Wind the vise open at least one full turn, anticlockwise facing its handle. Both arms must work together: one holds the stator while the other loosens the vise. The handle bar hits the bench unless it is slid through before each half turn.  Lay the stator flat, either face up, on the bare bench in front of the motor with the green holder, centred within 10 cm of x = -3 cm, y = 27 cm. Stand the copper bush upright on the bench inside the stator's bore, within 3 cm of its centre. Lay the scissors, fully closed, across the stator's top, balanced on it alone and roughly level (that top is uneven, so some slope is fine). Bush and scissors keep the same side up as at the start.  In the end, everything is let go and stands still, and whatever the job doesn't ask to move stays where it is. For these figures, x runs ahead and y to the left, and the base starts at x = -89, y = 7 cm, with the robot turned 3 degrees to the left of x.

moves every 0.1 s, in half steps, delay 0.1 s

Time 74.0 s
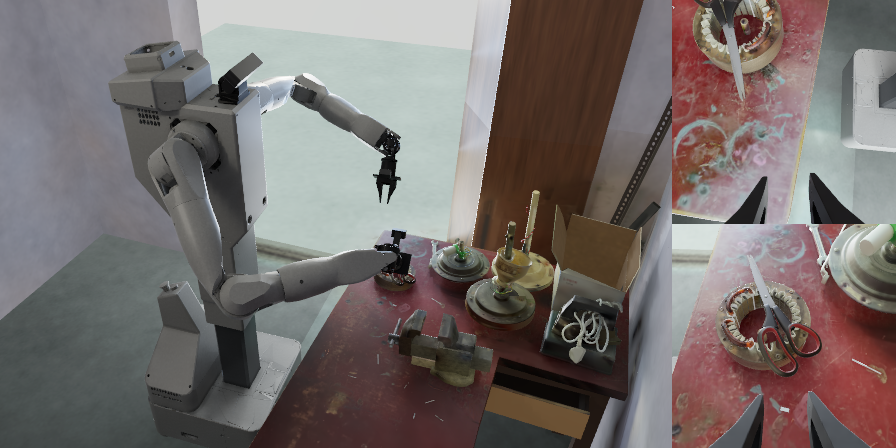C534 R552797627524567570595500468027e435770557 L547796719486579440402500522024e470727815 E500542

R502492499
R502494499
hold
hold
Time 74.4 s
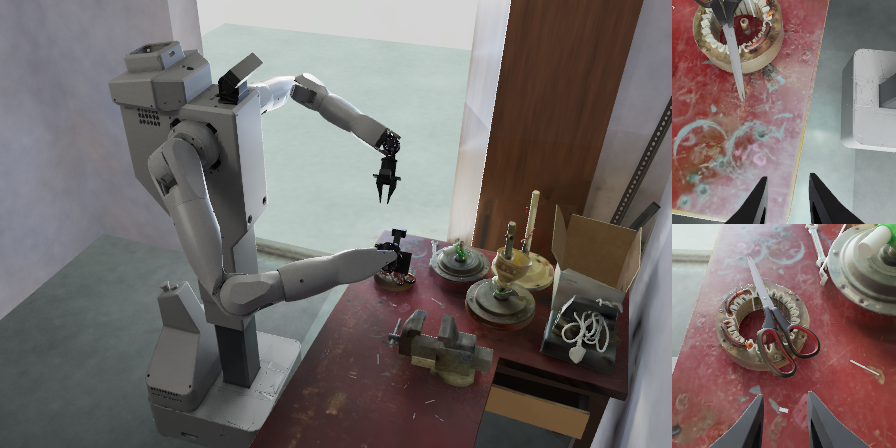C534 R552796627524567570595499468027e436770557 L547796719486579440402500522024e470727815 E500542

hold
hold
hold
hold
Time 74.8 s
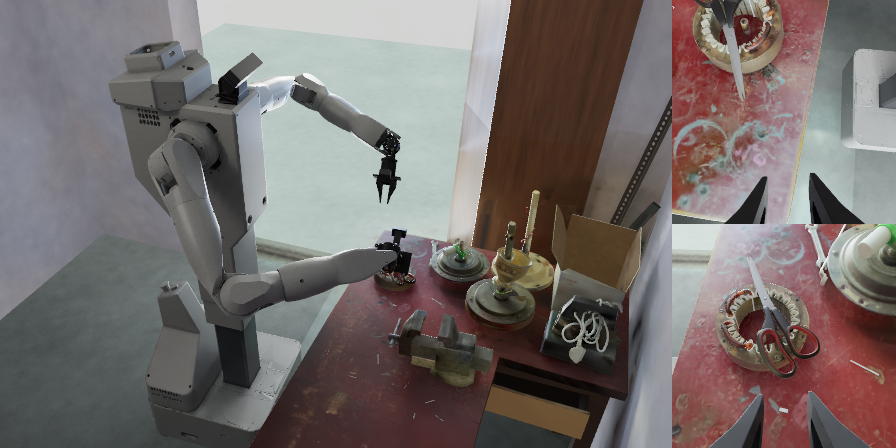C534 R552796627524567570595499468027e436770557 L547796719486579440402500522024e470727815 E500542

hold
hold
hold
hold
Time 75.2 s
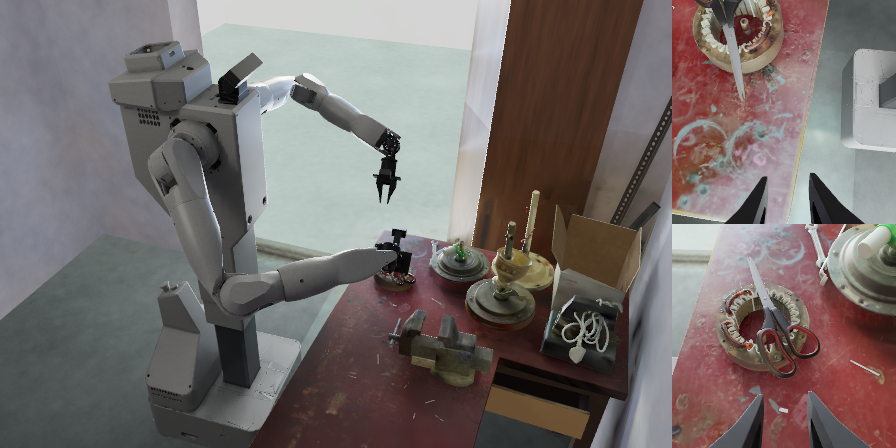C534 R552796627524567570595499468027e436770557 L547796719486579440402500522024e470727815 E500542

hold
hold
hold
hold
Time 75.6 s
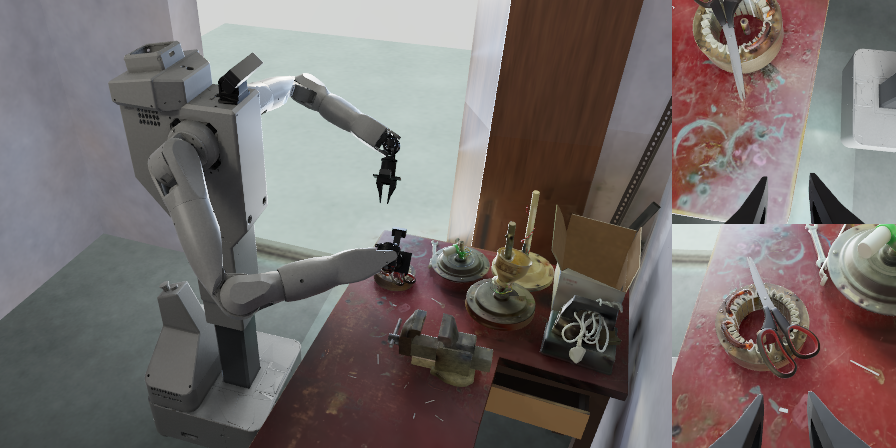C534 R552796627524567570595499468027e436770557 L547796719486579440402500522024e470727815 E500542

done
